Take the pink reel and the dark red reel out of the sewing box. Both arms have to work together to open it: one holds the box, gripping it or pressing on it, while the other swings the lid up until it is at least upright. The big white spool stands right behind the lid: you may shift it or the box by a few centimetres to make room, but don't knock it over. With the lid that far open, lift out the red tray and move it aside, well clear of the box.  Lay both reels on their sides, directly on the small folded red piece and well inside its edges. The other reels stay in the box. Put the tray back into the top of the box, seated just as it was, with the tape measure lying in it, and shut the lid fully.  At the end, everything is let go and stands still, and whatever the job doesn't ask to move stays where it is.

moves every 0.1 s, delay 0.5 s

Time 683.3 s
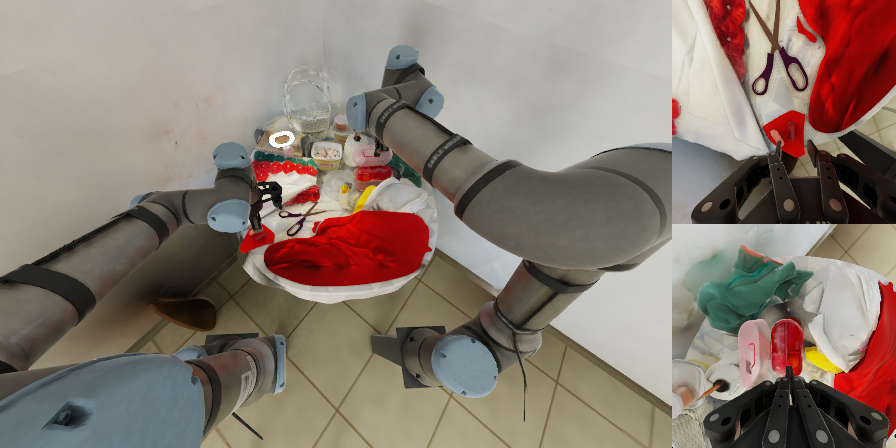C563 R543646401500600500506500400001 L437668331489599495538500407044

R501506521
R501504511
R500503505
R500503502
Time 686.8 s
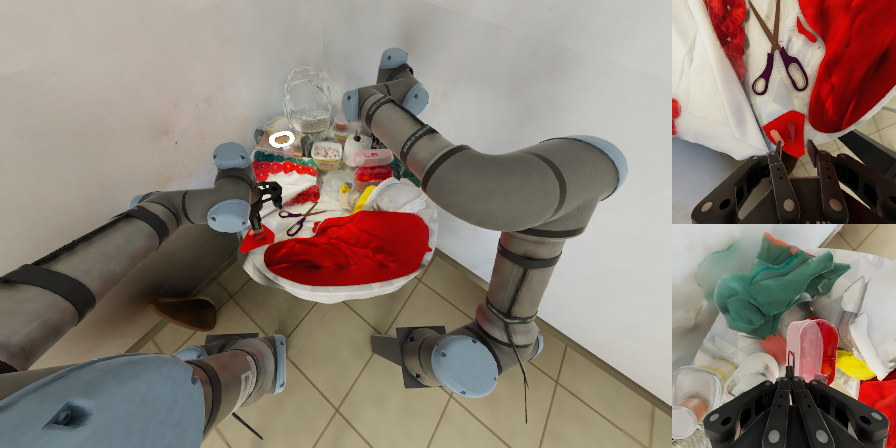C563 R544655413500600499507499400001 L437668331489599495538500407044

R501506479
R501506481
R500505485
R500505487
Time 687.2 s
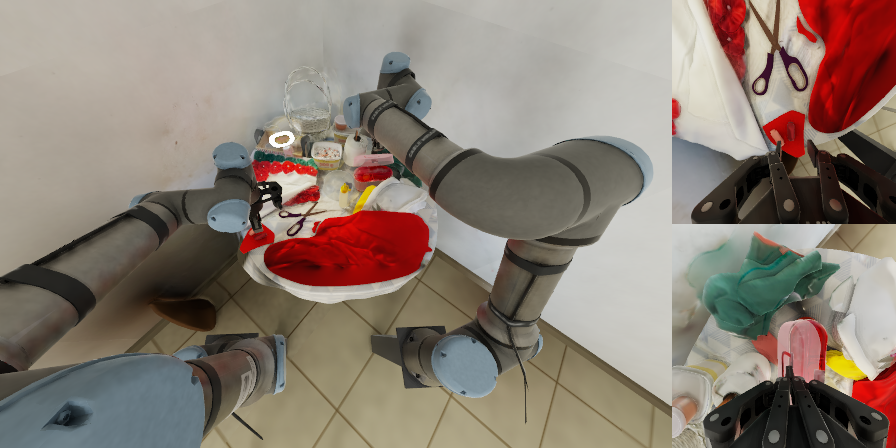C563 R544655408500600499507499400001 L437668331489599495538500407044

R500506488
R500506489
R500506490
R500506491
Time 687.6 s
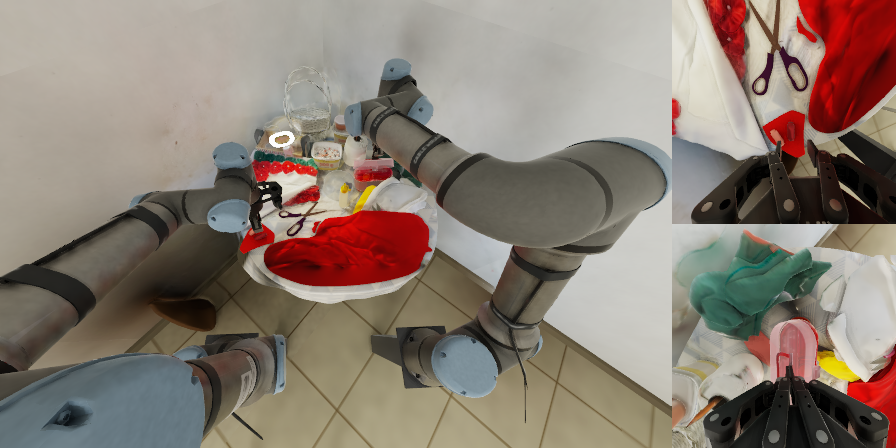C563 R544657402500600499507499400001 L437668331489599495538500407044

R499505492
R499504493
R499504493
R499503494
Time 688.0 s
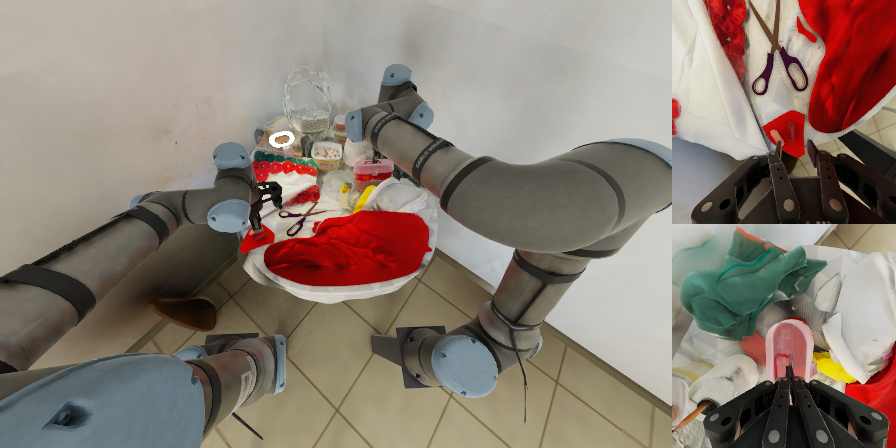C563 R545658400500600499507499400001 L437668331489599495538500407044

R500503494
R500502495
R500502495
R499501495
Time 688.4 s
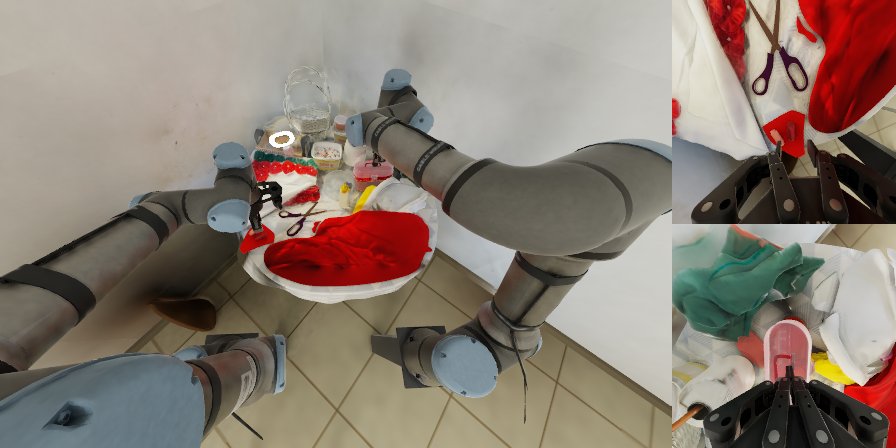C563 R545660398500600499507499400001 L437668331489599495538500407044

R499501496
R499501496
R499501496
R499501496
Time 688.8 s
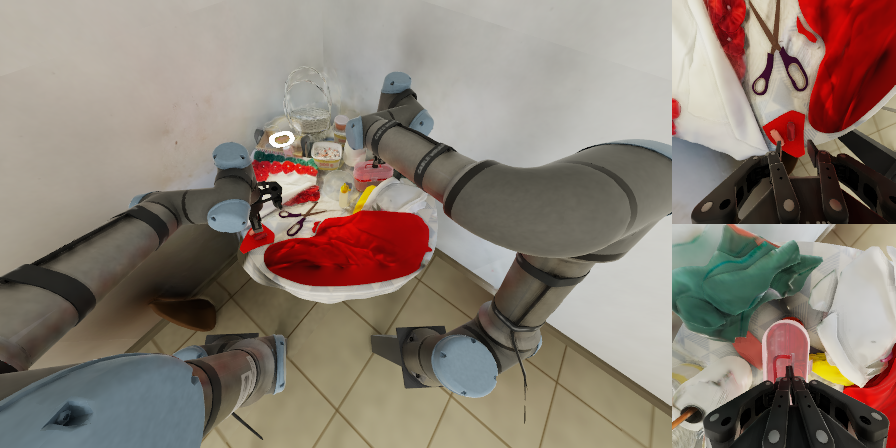C563 R545661396500600499507499400001 L437668331489599495538500407044

R499500497
R499501498
R499501498
R499502499
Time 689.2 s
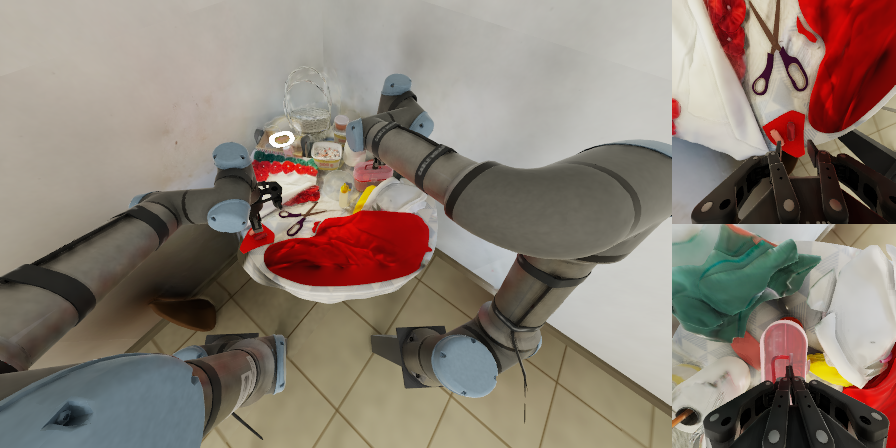C563 R545662395500600499507499400001 L437668331489599495538500407044

hold
hold
R499502499
hold
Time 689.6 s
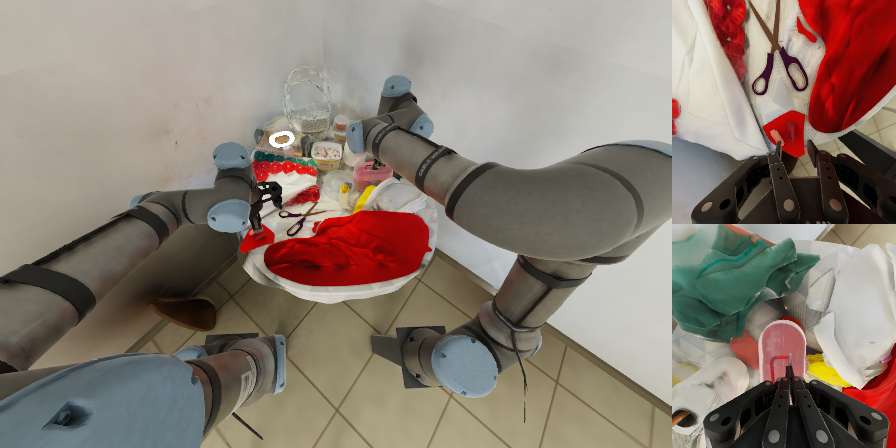C563 R545662395500600499507499400001 L437668331489599495538500407044

hold
hold
hold
hold
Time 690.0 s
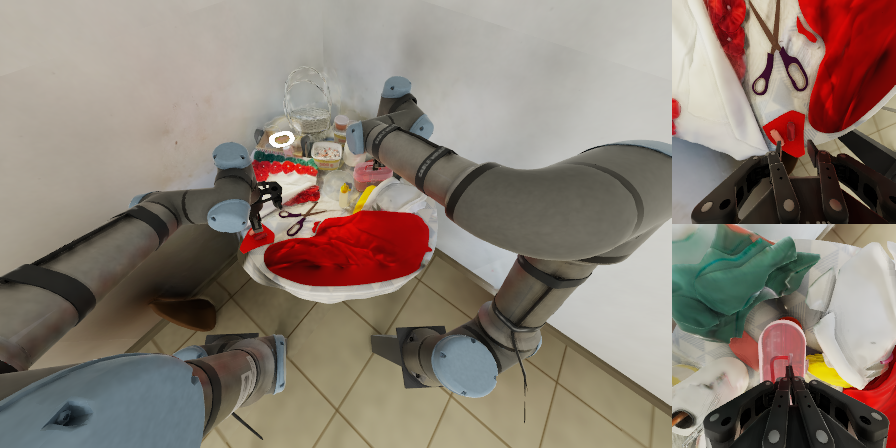C563 R545663395500600499507499400001 L437668331489599495538500407044

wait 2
R499494500
R499488500
R499472497500500500540
R499456494501500500540
R500442488501500500540
R501434481501500500540
R501447484501500500540
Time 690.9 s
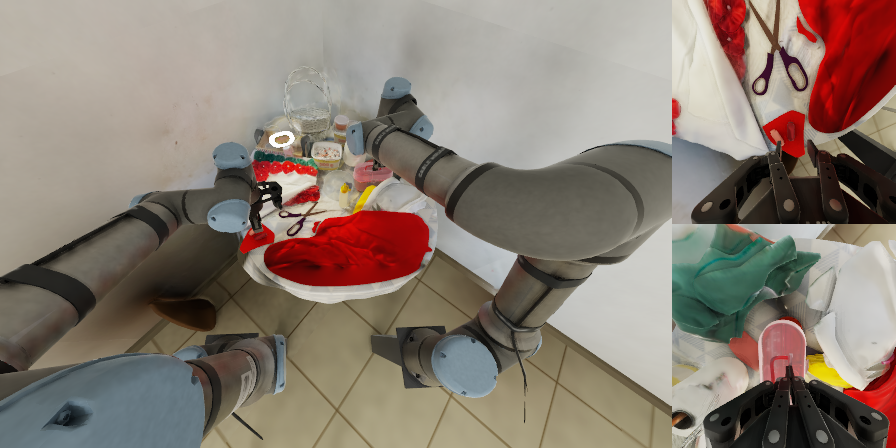C563 R545663394500600499507499400001 L437668331489599495538500407044

R501462488500500500540
R500477493500500500540
R500487496500500500540
R499493498500500500534
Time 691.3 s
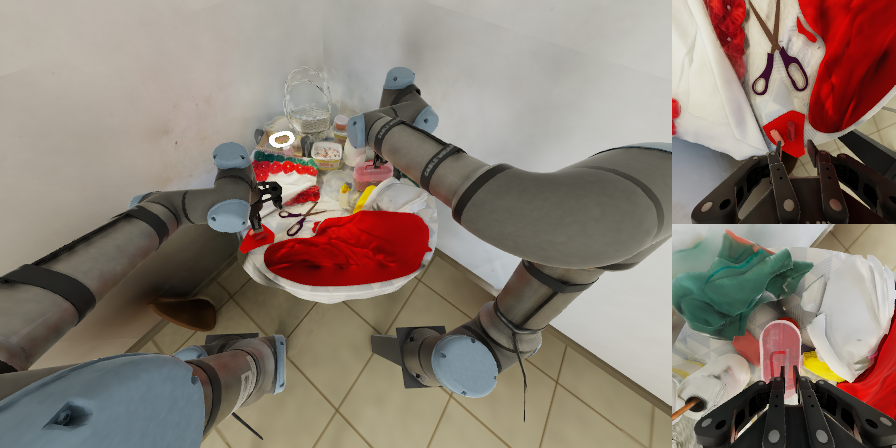C563 R545655393500600499507499400024 L437668331489599495538500407044

R499495499501500500519
R499497500501500501509
R499498500501500500507
hold
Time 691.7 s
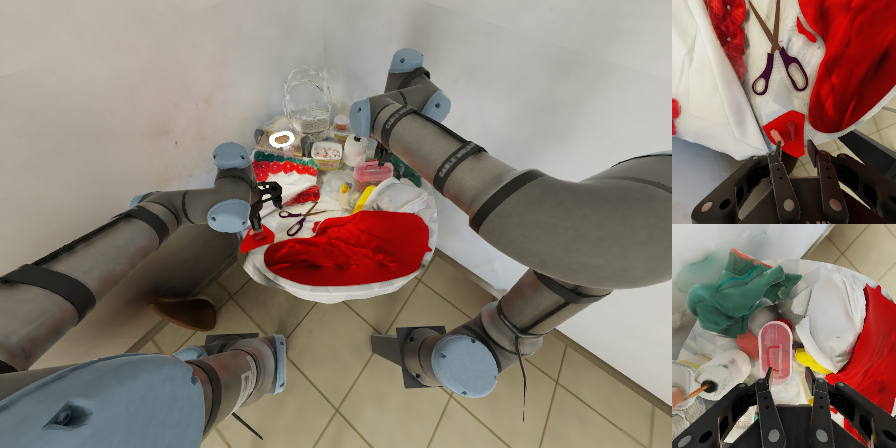C563 R545645390501600499507499400061 L437668331489599495538500407044

hold
R500502500
R501502500
hold
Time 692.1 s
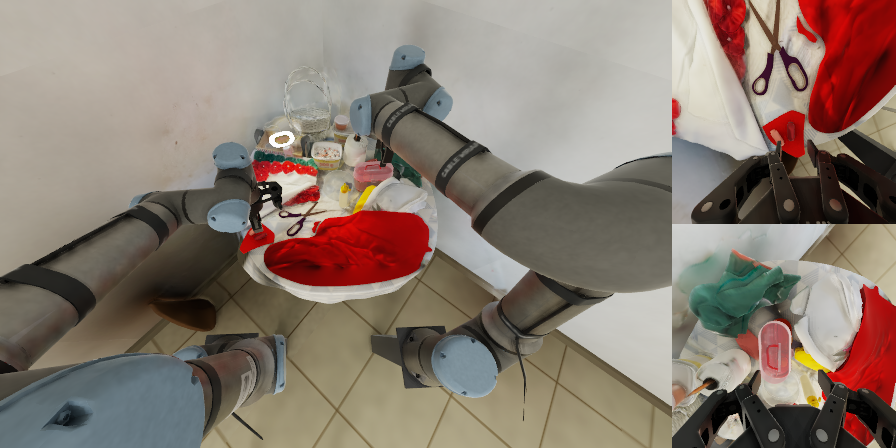C563 R545643389500600500507500400087 L437668331489599495538500407044

hold
hold
hold
hold
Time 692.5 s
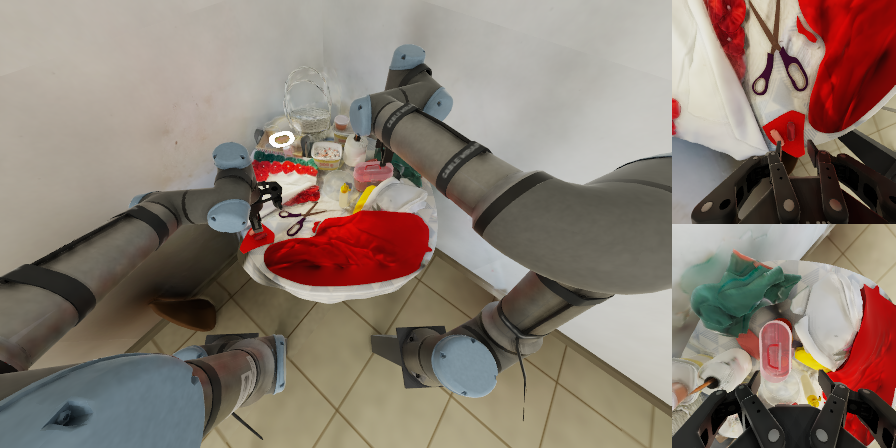C563 R545643389500600500507500400088 L437668331489599495538500407044

hold
hold
hold
hold
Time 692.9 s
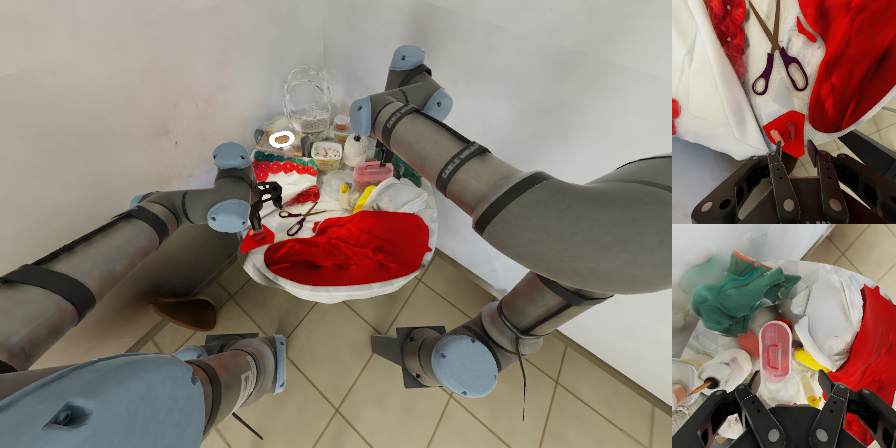C563 R545643389501600500507500400088 L437668331489599495538500407044

hold
hold
hold
hold
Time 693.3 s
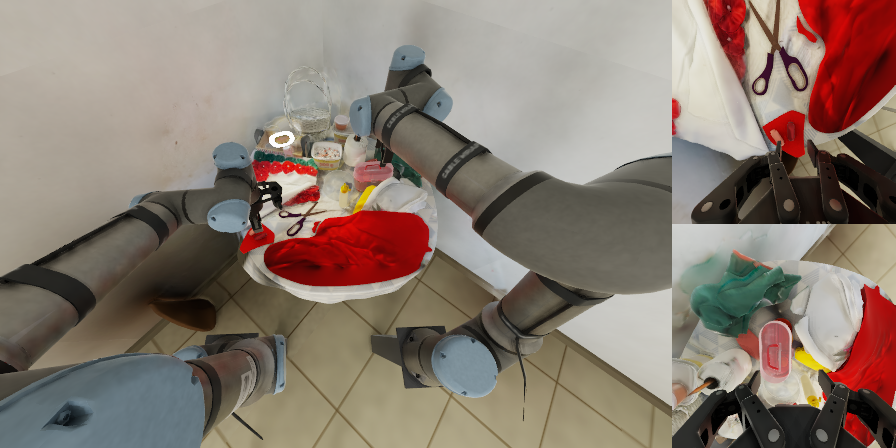C563 R545643389501600500507500400088 L437668331489599495538500407044

done
